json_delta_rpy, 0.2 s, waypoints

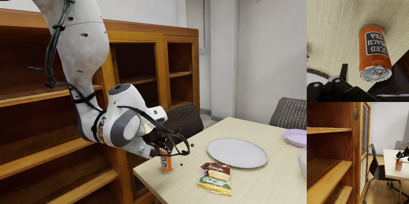R 525 -168 118, 48 -16 -86, 30 95 -1, 87. Camera -13 -340 466, 92 32 -23, 30 -95 -10

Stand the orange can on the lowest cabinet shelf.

{"arm": {"position": {"x": 26.9, "y": -6.9, "z": -41.8}, "rotation": {"roll": -0.3, "pitch": -1.7, "yaw": 0.0}}}
